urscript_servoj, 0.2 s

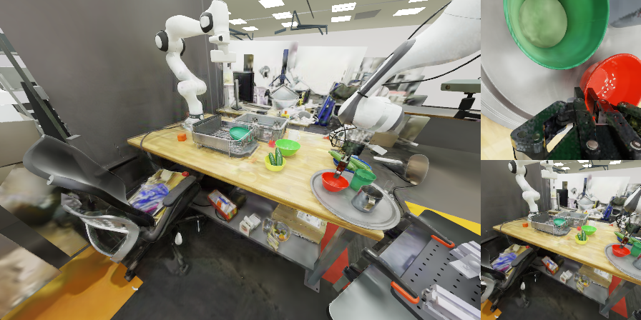R joints -12 33 -8 -127 35 141 -70, 453 -132 53, -11 33 -94, -30 89 35, 8. Camera 200 522 468, 75 -39 -54, -45 -89 2
servoj([-0.2132, 0.5694, -0.1468, -2.2139, 0.6072, 2.4668, -1.2246])
rq_move(232)

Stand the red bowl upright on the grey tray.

servoj([-0.2155, 0.5694, -0.1453, -2.2139, 0.6089, 2.4668, -1.2264])
rq_move(246)
